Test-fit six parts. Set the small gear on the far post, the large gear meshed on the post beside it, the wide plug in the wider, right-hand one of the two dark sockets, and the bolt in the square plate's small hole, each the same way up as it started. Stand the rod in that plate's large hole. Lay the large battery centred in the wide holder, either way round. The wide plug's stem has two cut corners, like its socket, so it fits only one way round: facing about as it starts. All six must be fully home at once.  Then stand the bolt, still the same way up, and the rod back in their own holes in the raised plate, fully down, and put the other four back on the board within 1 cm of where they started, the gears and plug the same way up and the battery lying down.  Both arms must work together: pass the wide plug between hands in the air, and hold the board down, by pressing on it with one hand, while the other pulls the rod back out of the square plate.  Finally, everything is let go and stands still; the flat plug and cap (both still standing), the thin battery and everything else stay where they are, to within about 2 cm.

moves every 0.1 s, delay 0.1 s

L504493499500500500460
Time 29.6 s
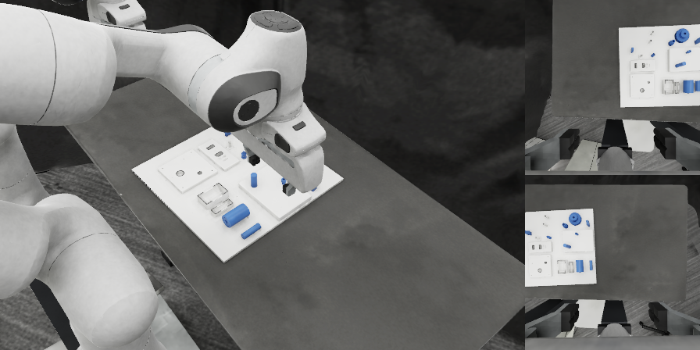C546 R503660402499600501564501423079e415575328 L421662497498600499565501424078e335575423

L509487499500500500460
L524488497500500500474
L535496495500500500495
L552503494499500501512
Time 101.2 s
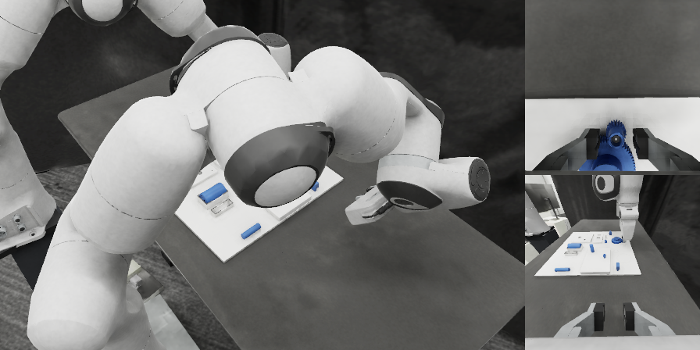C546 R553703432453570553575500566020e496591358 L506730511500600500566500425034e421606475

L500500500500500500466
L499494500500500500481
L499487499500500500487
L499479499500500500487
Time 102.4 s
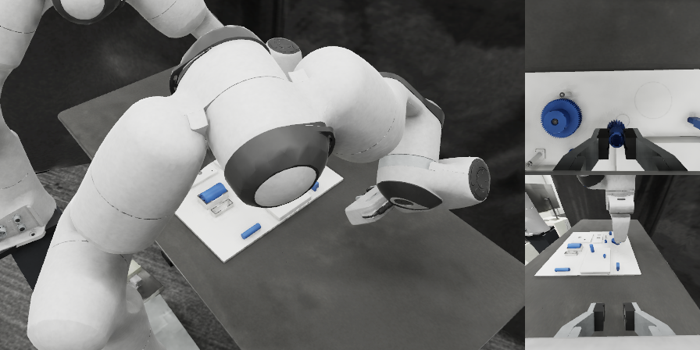C546 R553703432453570553575500566020e496591358 L511722489500600500566500425014e421600466

L503520497
L502511503
L501507502
L501504500
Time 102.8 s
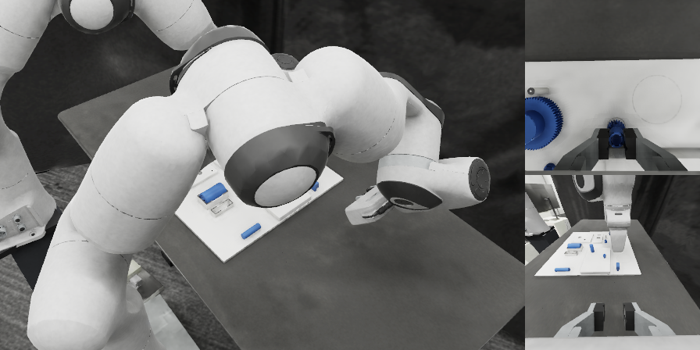C546 R553703432453570553575500566020e496591358 L511729487500600500567500425014e424603465

L501502500
hold
hold
L501500501500500500538
L501500501500500500538
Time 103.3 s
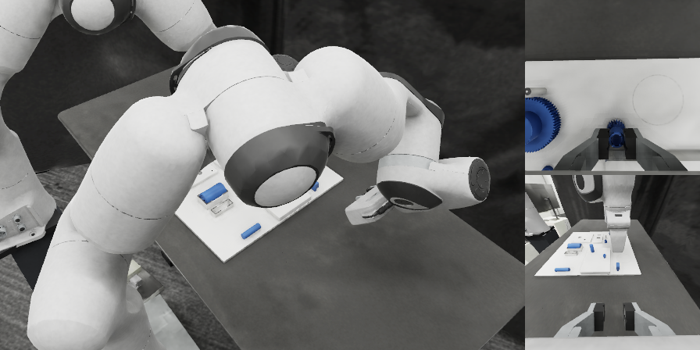C546 R553703432453570553575500566020e496591358 L511730487500600500566500425016e424604465

L500492501500500500534
L499485501500500500513
L492483509
L485487517
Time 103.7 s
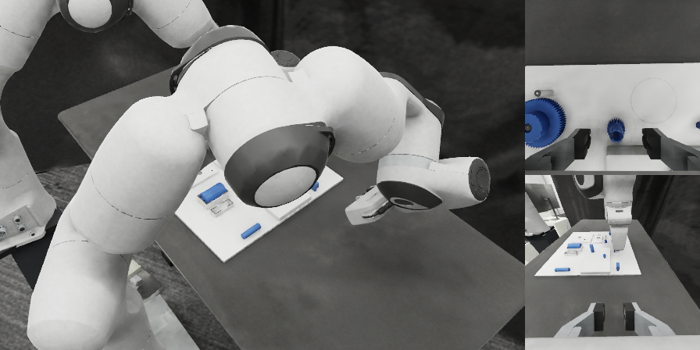C546 R553703432453570553575500566020e496591358 L512726488500600500566500425052e422602466

L476497529
L473500535
L474500533
L477498528
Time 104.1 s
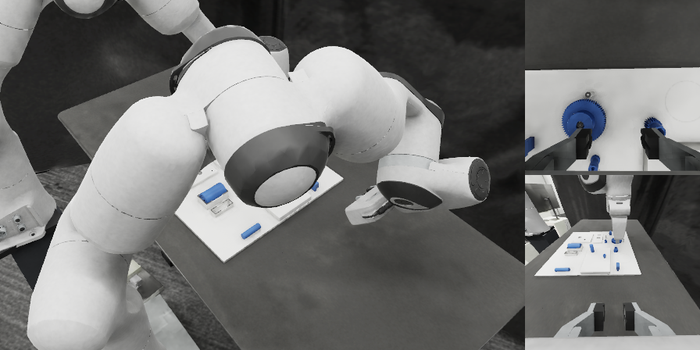C546 R553703432453570553575500566020e496591358 L502724500500600500567500425051e418598470

L486505516
L491512510
L497515503
L500511501
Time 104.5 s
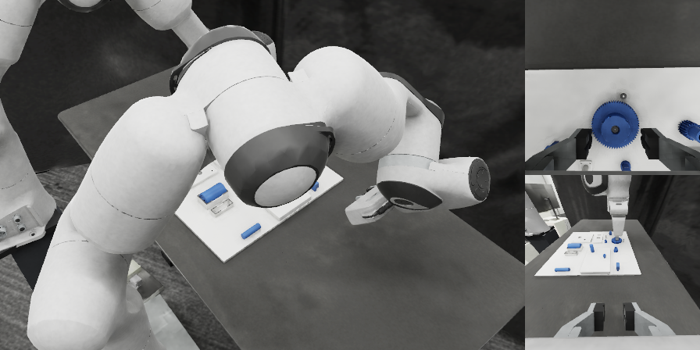C546 R553703432453570553575500566020e496591358 L496727507500600500566500425051e416598473

L502505500
L501503500
L500502500
L501501501
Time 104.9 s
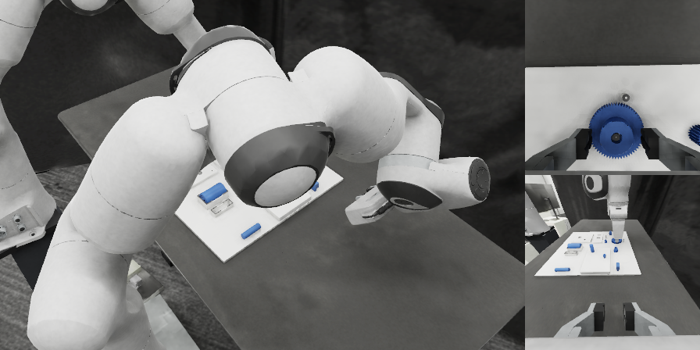C546 R553703432453570553575500566020e496591358 L496730507500600500566500425051e417600474

hold
hold
hold
hold
hold
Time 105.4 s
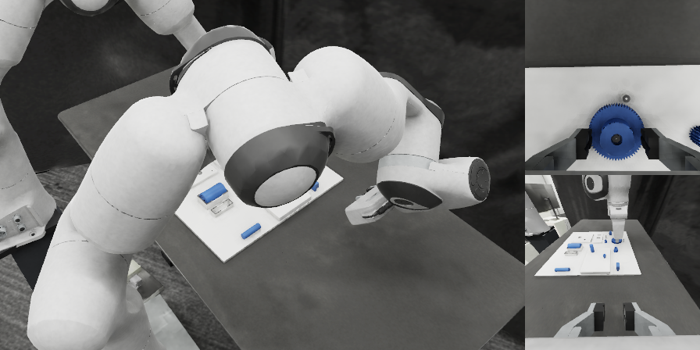C546 R553703432453570553575500566020e496591358 L496730507500600500566500425051e417600474

hold
L500500500500500500476
L500500500500500500476
L499493500500500500488
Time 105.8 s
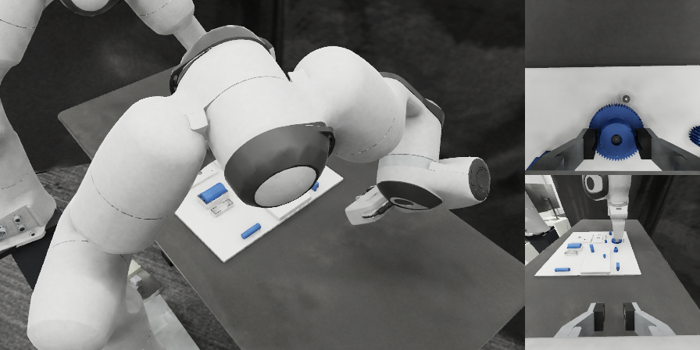C546 R553703432453570553575500566020e496591358 L496730507500600500566500425036e417600474

L499486500500500500494
L498477499500500500494
L498474499500500500494
L511483489500500501504
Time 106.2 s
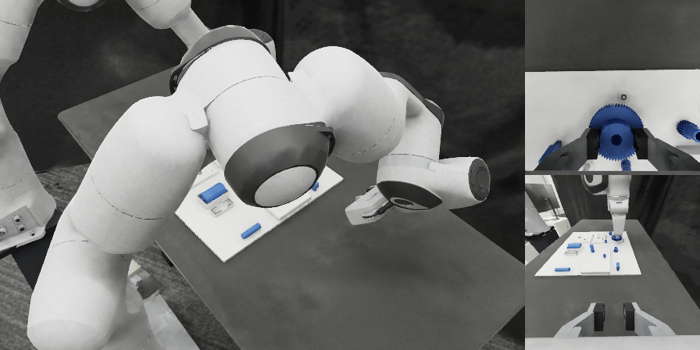C546 R553703432453570553575500566020e496591358 L497724507500600500566500425033e416597472

L523493478
L540500466
L545501463
L544500466
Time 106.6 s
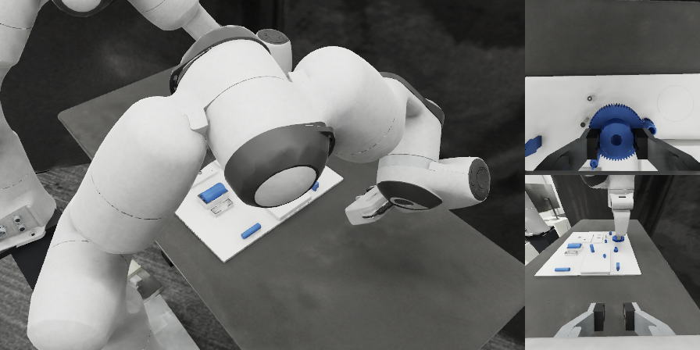C546 R553703432453570553575500566020e496591358 L508721497500600500566500425033e419598468

L542500468
L533509476
L526517482
L512521493
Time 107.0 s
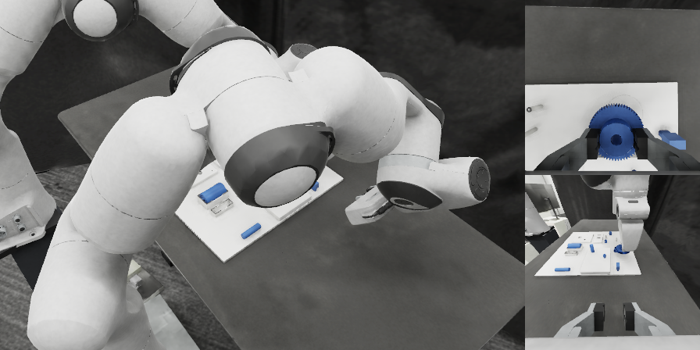C546 R553703432453570553575500566020e496591358 L524723484500600500566500425033e426606463

L505517499
L500509502
L500505501
L500502500
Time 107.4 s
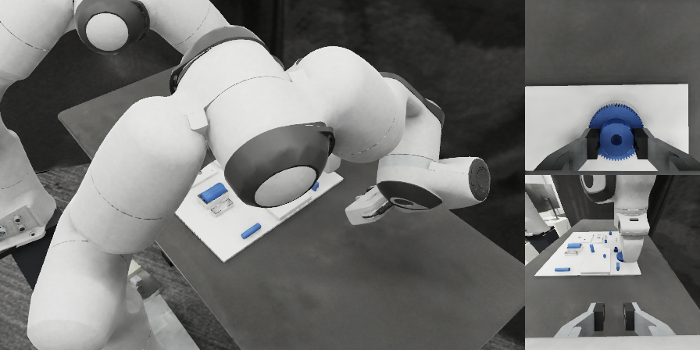C546 R553703432453570553575500566020e496591358 L526729483499600500566500425033e430612463

hold
hold
hold
L500500501500500500540
L500500501500500500540
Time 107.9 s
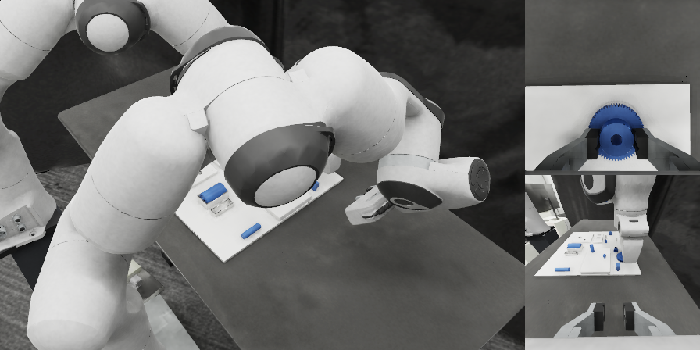C546 R553703432453570553575500566020e496591358 L526730483499600500566500425038e430612463

L500491500500499500536
L500482499500497500514
L488470494500488500500
L476465490499481500500
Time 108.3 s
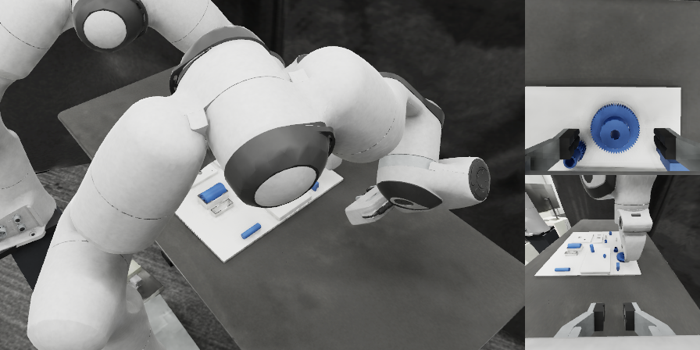C546 R553703432453570553575500566020e496591358 L526725483500600500570500429078e428609462

L459478483500473500500
L452492479500468500500
L447503476500463500500
L449501476500460499500
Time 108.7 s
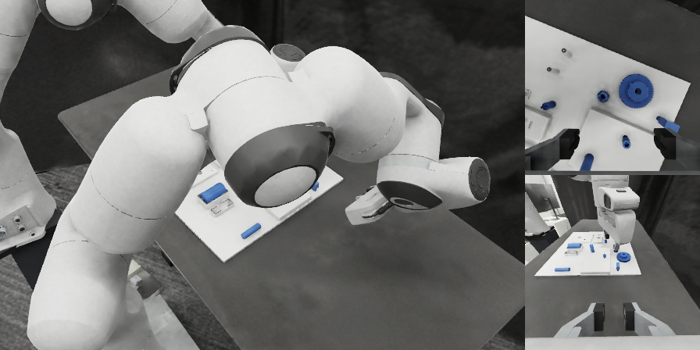C546 R553703432453570553575500566020e496591358 L510718476499600499594500465078e419595457

L449497478501460500500
L449498477500460500500
L448500476500461500500
L447499477500462499500
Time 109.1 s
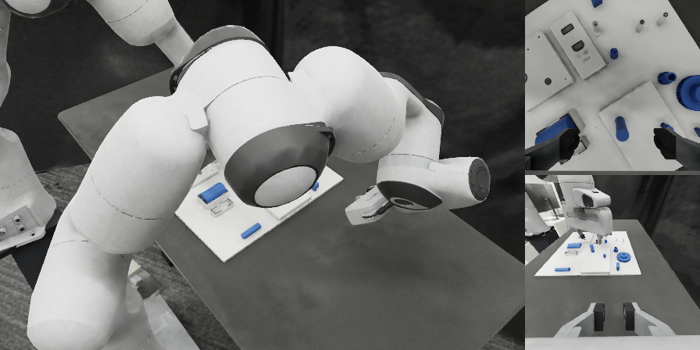C546 R553703432453570553575500566020e496591358 L490718466500600499597501525078e409585449

L453500480501470499500
L461502482500478499500
L477514490500485500500
L487523495500489500500
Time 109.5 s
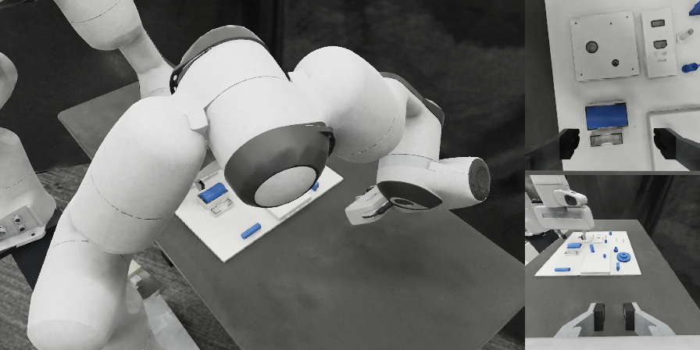C546 R553703432453570553575500566020e496591358 L472719458501600499579500561078e402580444

L497522499500495500500
L500515499
L502505501
L500503501
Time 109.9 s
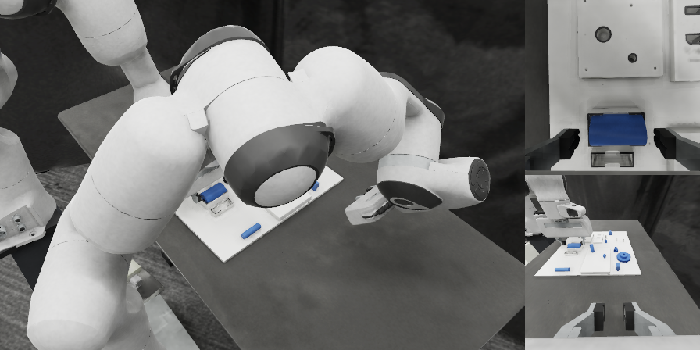C546 R553703432453570553575500566020e496591358 L470726457501600500575500566078e407583443

L499503500
L500501499
hold
hold
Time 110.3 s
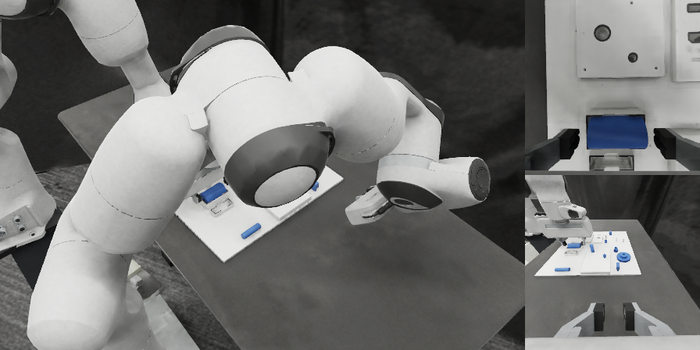C546 R553703432453570553575500566020e496591358 L470727457501600500575500566078e407583443

hold
hold
L500500500500500500473
L500500500500500500473
L499493500500500500487
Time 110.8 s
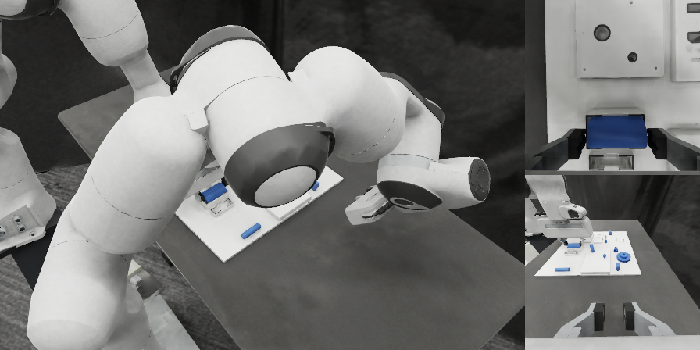C546 R553703432453570553575500566020e496591358 L470727457501600499575500566060e407583443

L499487500500500500494
L499479500500500500494
L499477500500500500494
L508485489500500500504
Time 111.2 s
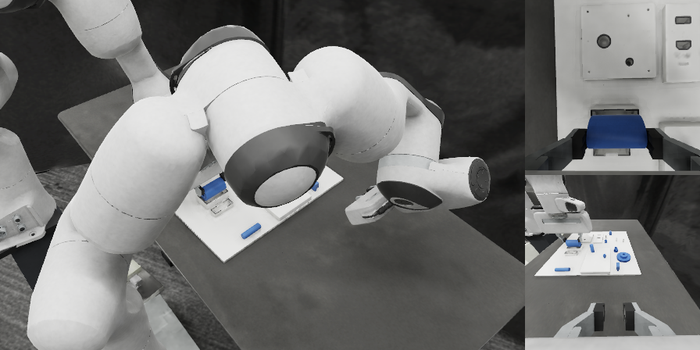C546 R553703432453570553575500566020e496591358 L470721457501600499575500566057e403581443

L517493478
L527500467
L531502466
L526510474
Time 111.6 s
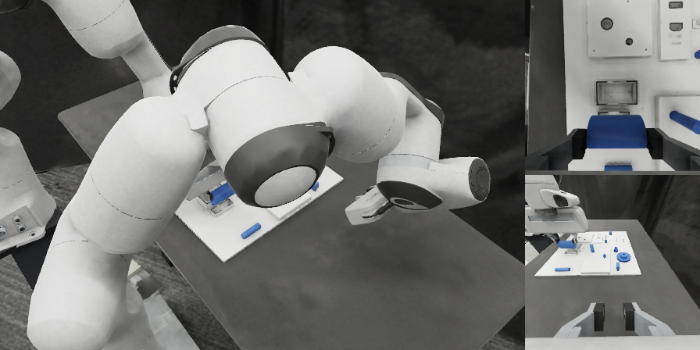C546 R553703432453570553575500566020e496591358 L478718447501600499575500566057e403581440

L520518480
L510522491
L505517496
L501509500
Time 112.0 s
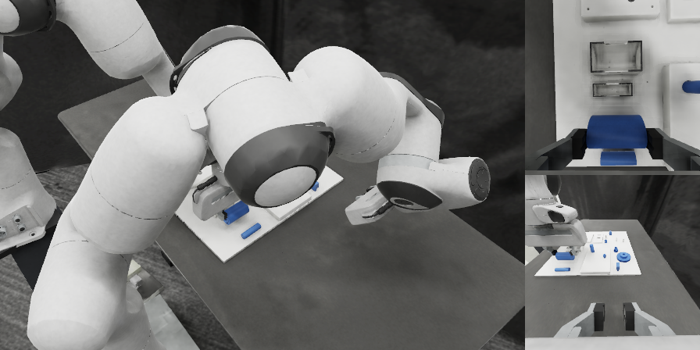C546 R553703432453570553575500566020e496591358 L484725440501600499575500566057e410586436

L501506500
L501504500
L501502500
hold
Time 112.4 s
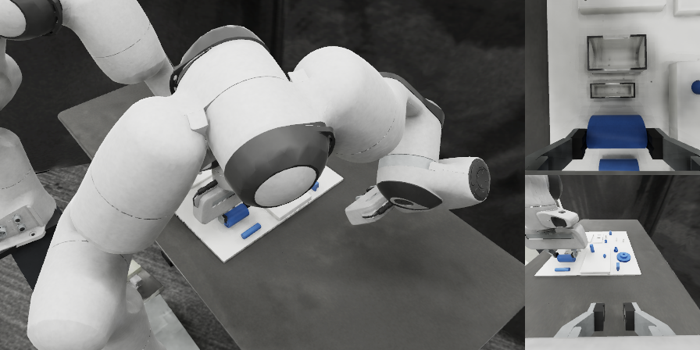C546 R553703432453570553575500566020e496591358 L484727440501600499575500566057e412587436

hold
hold
R500500500500500500540 L501500500500500500522
R500500500500500500540 L501500500500500500522
R500500500500500500540 L500489500500500500516
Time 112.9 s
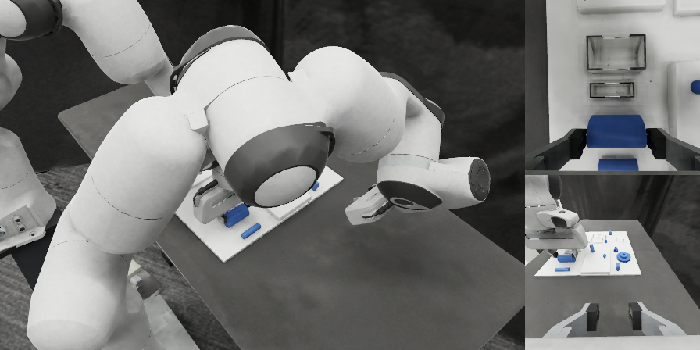C546 R553703432453570553575500566044e496591358 L484727440501600499575500566071e411587436

R500500500500500500523 L500478500
R500500500500500500511 L502455503
L504441506
L509442511
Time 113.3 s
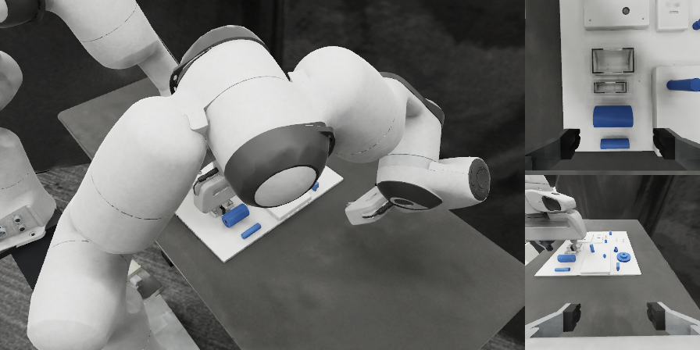C546 R553703432453570553575500566075e496591358 L486715440502600498575500566076e405582437

L513451515
L512471513
L508481508
L502493502
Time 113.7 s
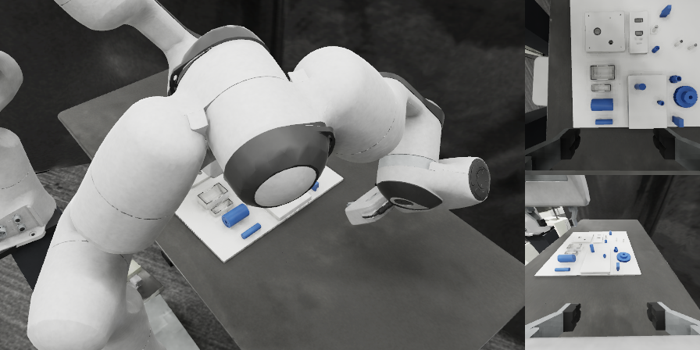C546 R553703432453570553575500566075e496591358 L491697445501600499575500566076e395576441

L500498501
hold
hold
hold
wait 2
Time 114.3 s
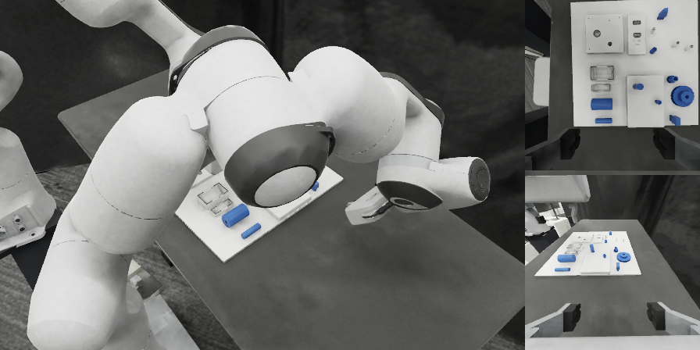C546 R553703432453570553575500566075e496591358 L491695446501600499575500566076e395576441

hold
hold
hold
hold
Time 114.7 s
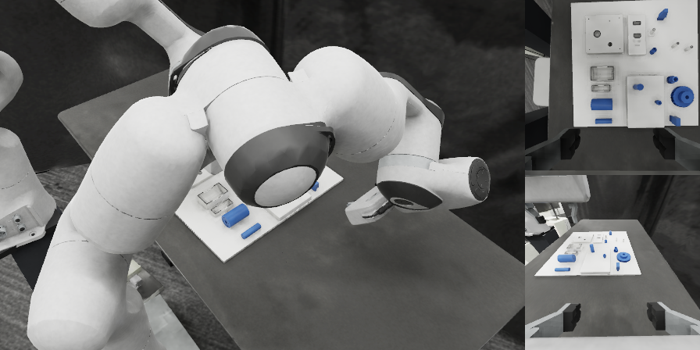C546 R553703432453570553575500566075e496591358 L491695446501600499575500566076e395576441

hold
hold
hold
hold
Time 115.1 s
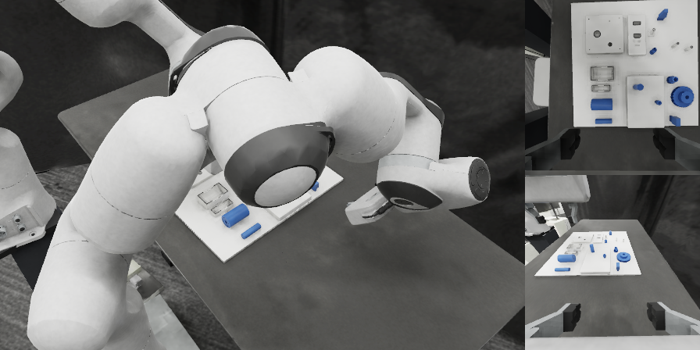C546 R553703432453570553575500566075e496591358 L491696446501600499575500566076e395576441

done
